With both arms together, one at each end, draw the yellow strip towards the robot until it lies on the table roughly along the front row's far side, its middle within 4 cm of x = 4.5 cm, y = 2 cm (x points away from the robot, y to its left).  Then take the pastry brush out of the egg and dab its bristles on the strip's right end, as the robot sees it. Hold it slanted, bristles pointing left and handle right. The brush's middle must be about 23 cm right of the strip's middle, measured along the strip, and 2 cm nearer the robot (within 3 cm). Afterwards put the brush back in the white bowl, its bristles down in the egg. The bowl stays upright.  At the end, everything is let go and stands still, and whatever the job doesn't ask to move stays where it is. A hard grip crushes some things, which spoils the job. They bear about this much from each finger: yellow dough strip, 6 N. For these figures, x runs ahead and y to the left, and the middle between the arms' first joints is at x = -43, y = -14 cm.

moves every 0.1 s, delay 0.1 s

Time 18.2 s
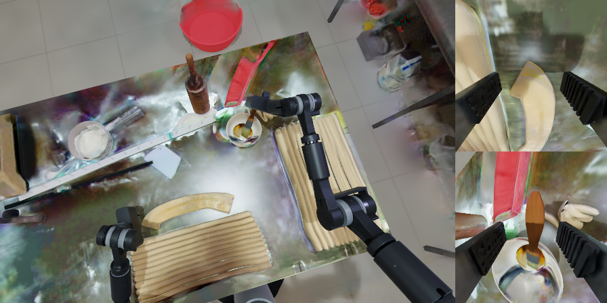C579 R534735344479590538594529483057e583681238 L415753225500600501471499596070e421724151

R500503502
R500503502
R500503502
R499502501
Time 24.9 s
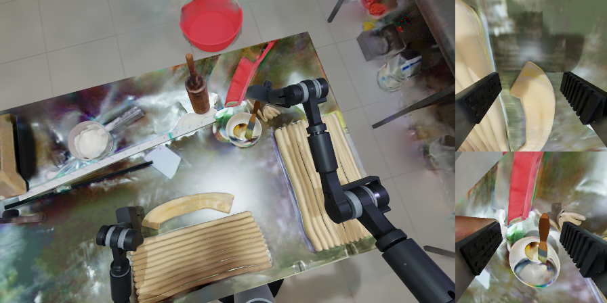C579 R534719346480590538594529483065e586673243 L415753225500600501471499596070e421724151

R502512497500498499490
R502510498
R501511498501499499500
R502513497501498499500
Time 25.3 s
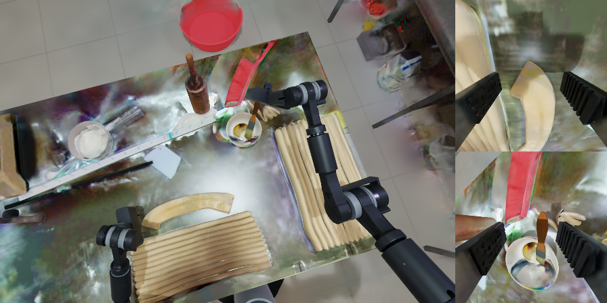C579 R534722346480590538595528484057e586675243 L415753225500600501471499596070e421724151

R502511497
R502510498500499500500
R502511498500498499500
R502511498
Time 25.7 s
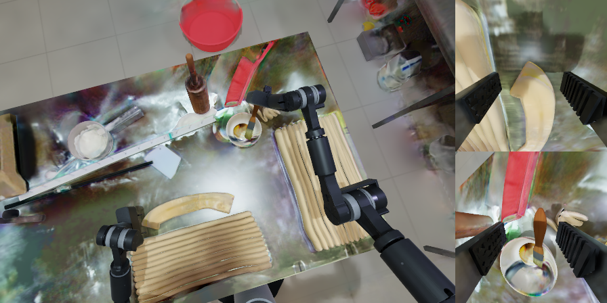C579 R535726345480590538595527487056e587678241 L415753225500600501471499596070e421724151

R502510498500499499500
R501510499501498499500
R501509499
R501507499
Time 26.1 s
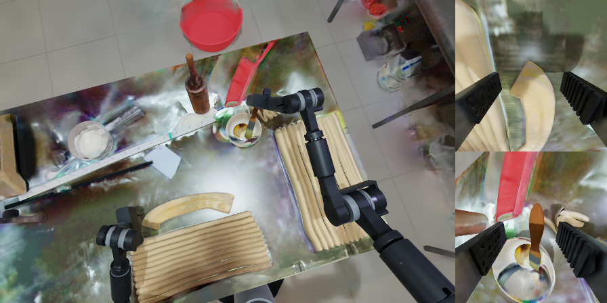C579 R535731345480590538596526489056e588680241 L415753225500600501471499596070e421724151

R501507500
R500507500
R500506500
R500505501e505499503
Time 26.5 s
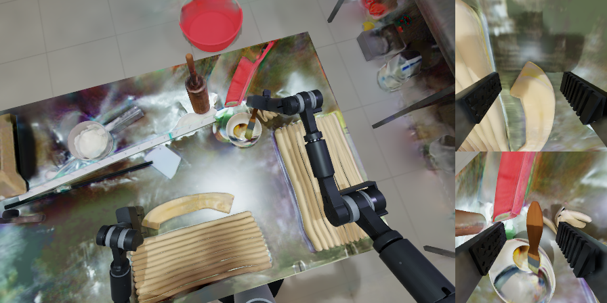C579 R535733345480590539596526489056e588681240 L415753225500600501471499596070e421724151

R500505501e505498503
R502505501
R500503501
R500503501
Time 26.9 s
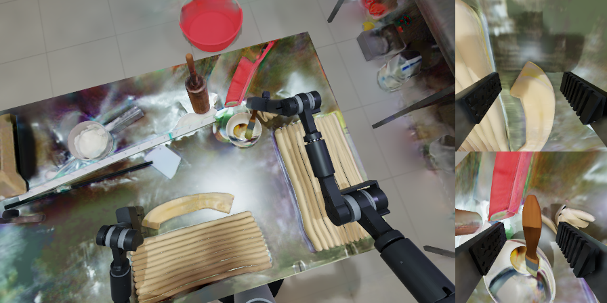C579 R535736345480590538596526490056e589681241 L415753225500600501471499596070e421724151

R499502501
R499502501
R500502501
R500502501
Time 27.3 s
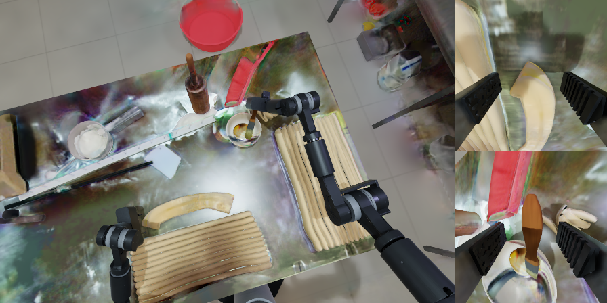C579 R535737345480590538596526490056e589681241 L415753225500600501471499596070e421724151

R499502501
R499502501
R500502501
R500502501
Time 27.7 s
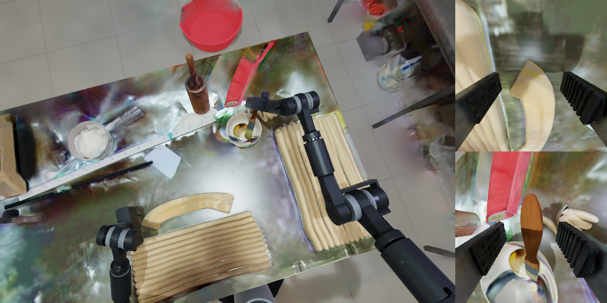C579 R535738345480590538596526489056e589680241 L415753225500600501471499596070e421724151

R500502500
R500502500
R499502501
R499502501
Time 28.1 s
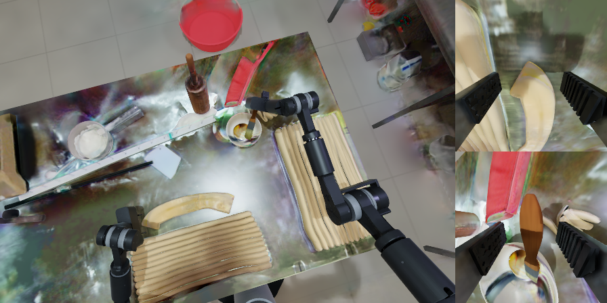C579 R535739346480590538596526489056e589680241 L415753225500600501471499596070e421724151

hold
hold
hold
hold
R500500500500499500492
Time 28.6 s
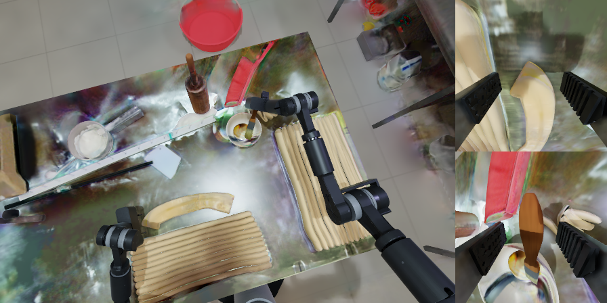C579 R535739346480590538596526489056e589680241 L415753225500600501471499596070e421724151

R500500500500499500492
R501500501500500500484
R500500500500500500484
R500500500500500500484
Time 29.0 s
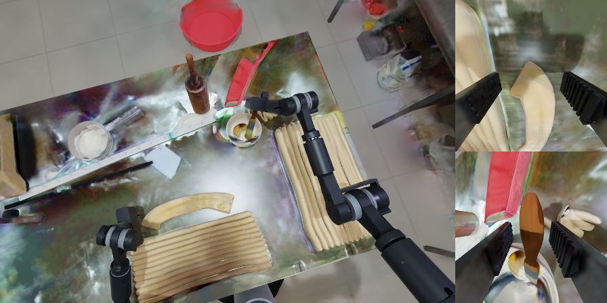C579 R535739346480590538596526490037e589679241 L416753225500600501471499596070e421724151

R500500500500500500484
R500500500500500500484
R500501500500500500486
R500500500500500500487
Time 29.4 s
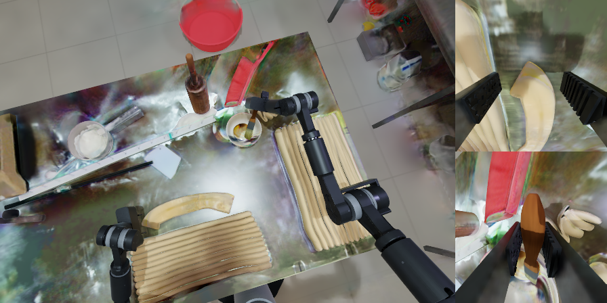C579 R535739346480590538596526490021e589679241 L416753225500600501471499596070e421724151

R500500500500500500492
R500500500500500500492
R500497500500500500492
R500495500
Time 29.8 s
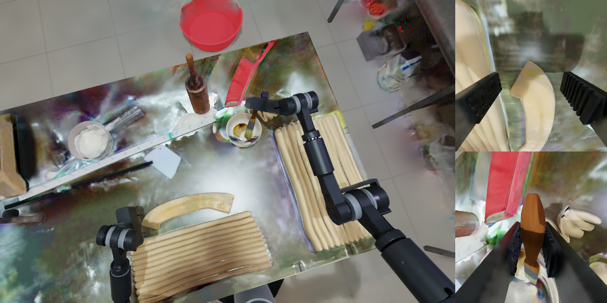C579 R535739346480590538596526490020e589679242 L416753225500600501471499596070e421724151

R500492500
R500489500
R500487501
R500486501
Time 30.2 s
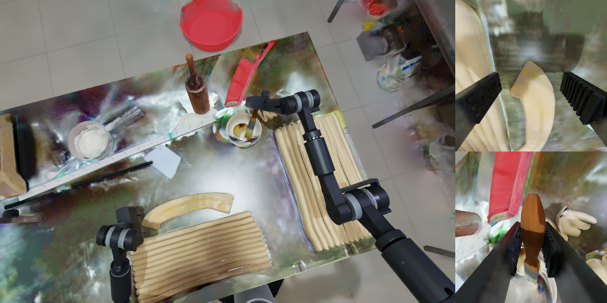C579 R535736346480590538596525490020e589679242 L416753225500600501471499596070e421724151

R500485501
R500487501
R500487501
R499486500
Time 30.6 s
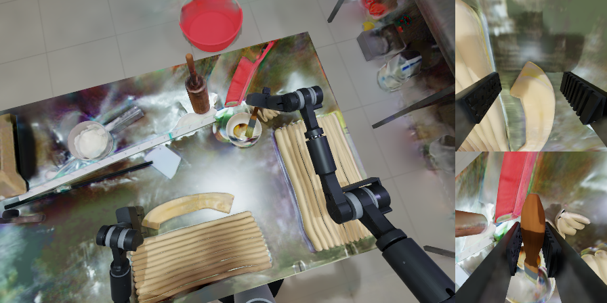C579 R535730346480590538596525490020e589678242 L416753225500600501471499596070e421724151

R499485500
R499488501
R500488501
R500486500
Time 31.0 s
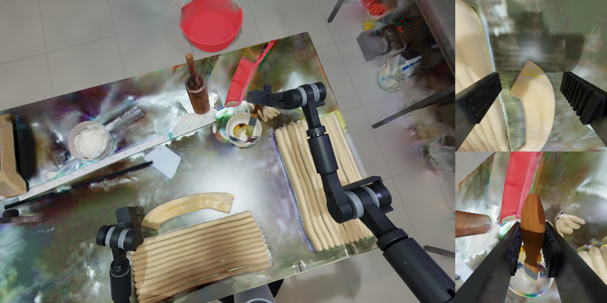C579 R535725346480590538596525490020e588676243 L416753225500600501471499596070e421724151

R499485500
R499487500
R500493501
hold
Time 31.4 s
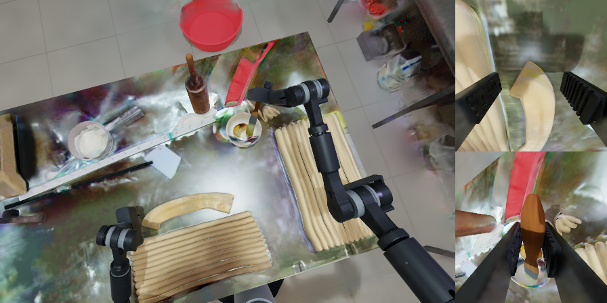C579 R535720346480590538596526490020e588674244 L416753225500600501471499596070e421724151

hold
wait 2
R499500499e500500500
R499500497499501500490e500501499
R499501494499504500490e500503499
